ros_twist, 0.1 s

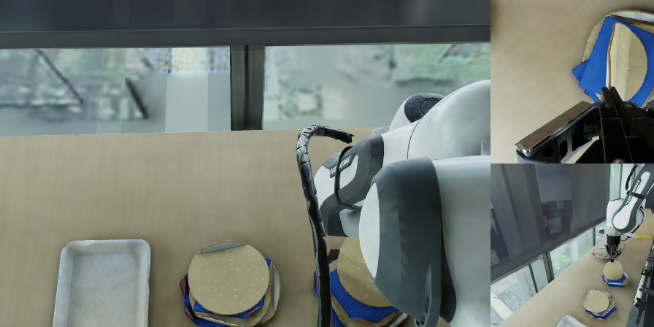R 541 -34 110, 0 0 -100, -81 59 0, 3. Camera -10 190 1211, 53 0 -85, -1 -100 0

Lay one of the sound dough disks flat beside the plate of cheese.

twist: {linear: {x: 0.000, y: 0.000, z: 0.000}, angular: {x: 0.00, y: 0.00, z: 0.00}}
gripper: {position: 0.003}
